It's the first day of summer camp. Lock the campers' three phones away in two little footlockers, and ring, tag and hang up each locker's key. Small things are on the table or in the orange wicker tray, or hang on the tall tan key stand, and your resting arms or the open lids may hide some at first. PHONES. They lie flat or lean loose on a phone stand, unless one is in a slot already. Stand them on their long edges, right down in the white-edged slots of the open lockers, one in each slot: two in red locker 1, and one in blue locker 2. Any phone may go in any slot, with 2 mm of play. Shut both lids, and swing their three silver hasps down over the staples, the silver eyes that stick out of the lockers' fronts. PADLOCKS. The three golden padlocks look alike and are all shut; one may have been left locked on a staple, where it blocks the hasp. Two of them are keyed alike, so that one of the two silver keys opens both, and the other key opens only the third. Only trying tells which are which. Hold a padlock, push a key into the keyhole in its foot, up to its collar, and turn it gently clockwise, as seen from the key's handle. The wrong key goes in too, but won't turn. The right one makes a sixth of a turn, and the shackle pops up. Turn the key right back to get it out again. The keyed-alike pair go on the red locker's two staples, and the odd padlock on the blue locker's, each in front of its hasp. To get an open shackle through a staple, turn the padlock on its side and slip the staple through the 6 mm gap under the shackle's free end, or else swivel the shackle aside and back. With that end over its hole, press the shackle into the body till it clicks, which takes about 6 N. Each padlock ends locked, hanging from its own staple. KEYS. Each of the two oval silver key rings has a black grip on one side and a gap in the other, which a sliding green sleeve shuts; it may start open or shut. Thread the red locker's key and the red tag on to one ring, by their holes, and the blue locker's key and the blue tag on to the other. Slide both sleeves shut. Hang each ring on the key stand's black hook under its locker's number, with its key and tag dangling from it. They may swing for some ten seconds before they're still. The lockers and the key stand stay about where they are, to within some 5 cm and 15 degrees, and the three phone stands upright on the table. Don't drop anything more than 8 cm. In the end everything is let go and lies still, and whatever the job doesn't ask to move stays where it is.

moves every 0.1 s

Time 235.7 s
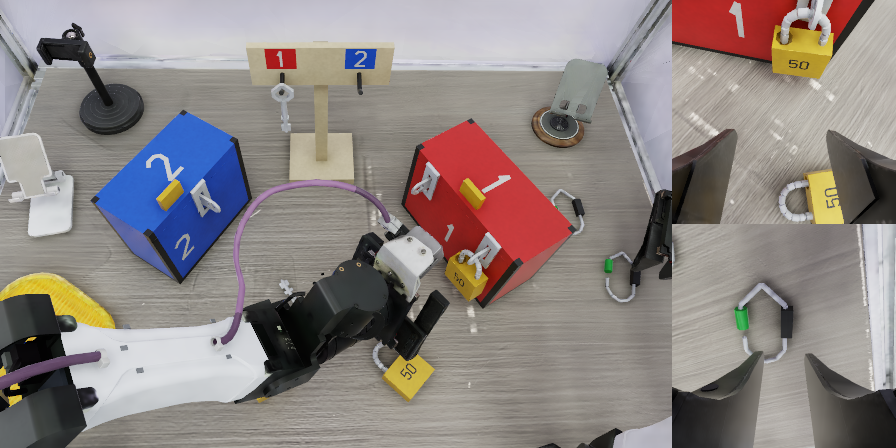C561 R619666325508597524595500469032 L528657312571545554565486425074

L466520485476480510500
L467517485476480509500
L468513486477479508500
L469509487477479508500
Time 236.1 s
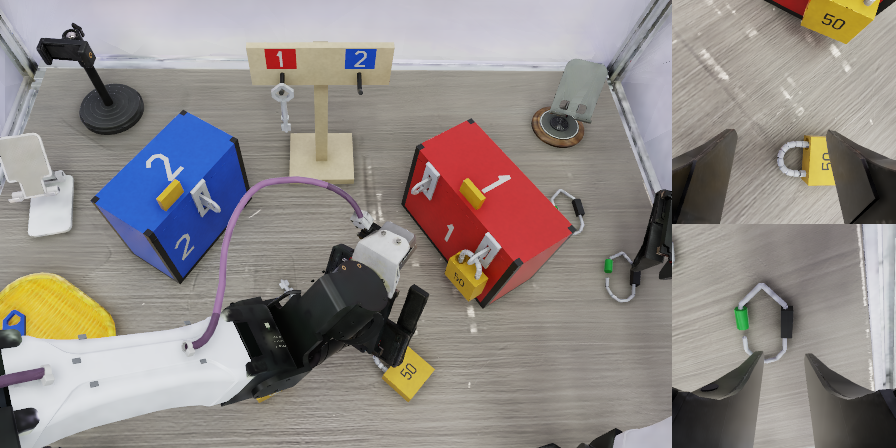C561 R619666325508597524595500469032 L520659308560559554576478439074

L469508487477479508500
L468508487477479508500
L467510486477479509500
L465510486477479509500
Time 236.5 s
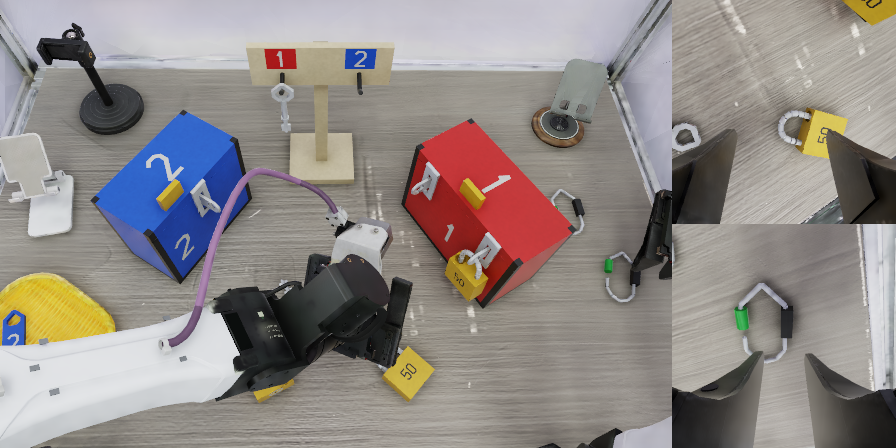C561 R619666325508597524595500469032 L514659303548572550586471458074

L464510488477479509500
L463509488477478509500
L464508486476479509500
L466507484476480509500
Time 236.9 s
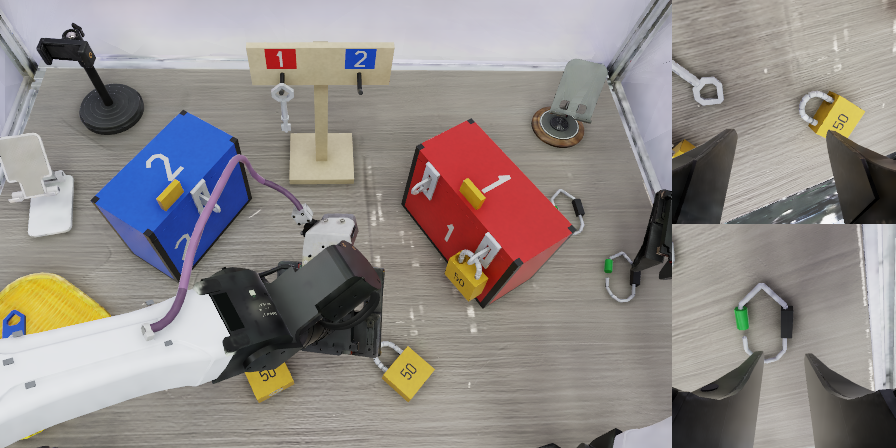C561 R619666325508597524595500469032 L504659301533584542594471484074

L466506482476480508500
L465506481476480508500
L465506480475480509500
L465504481475480509500
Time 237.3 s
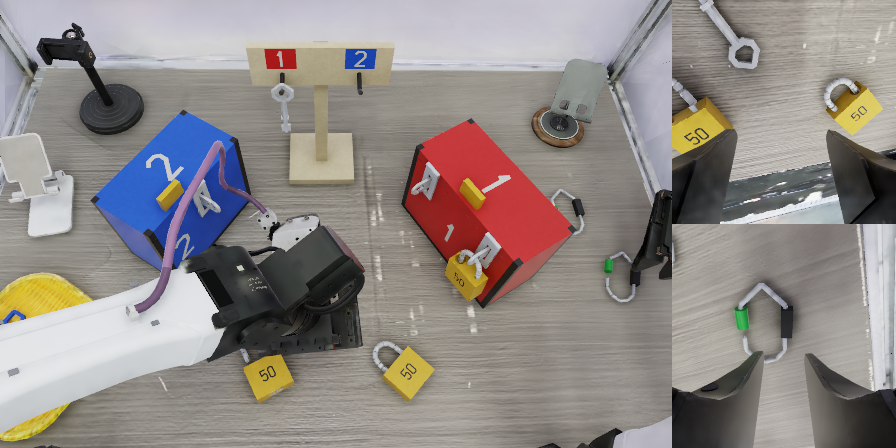C561 R619666325508597524595500469032 L496659297522593530597475507074

L466504481475480508500
L466505479475480509500
L465506477474480509500
L466504477474481509500
